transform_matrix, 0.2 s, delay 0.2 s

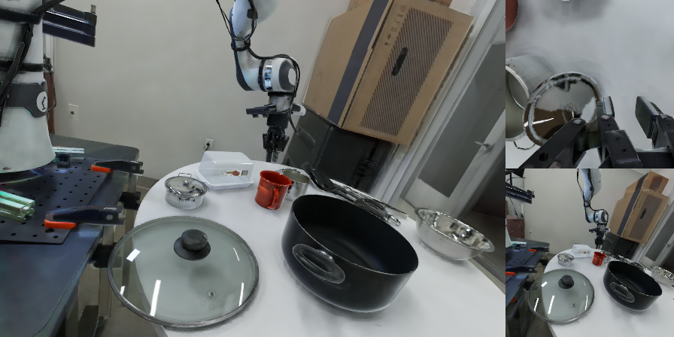R 613 293 60, 3 -29 -96, -23 93 -29, 25. Camera 274 -510 335, 31 88 -35, 94 -22 27
matrix: -0.974 -0.225 0.030 0.613 -0.224 0.930 -0.291 0.293 0.037 -0.290 -0.956 0.060; gripper: 0.025

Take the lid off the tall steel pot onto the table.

matrix: -0.992 -0.094 0.090 0.640 -0.130 0.683 -0.719 0.271 0.006 -0.724 -0.690 0.072
